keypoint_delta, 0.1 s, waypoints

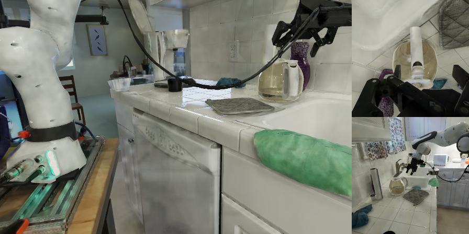R 353 25 662, 7 82 57, -99 -2 15, 84. Camera 185, -1 29 96, 100 5 0

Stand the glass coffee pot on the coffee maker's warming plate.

R512492500499495510498499501
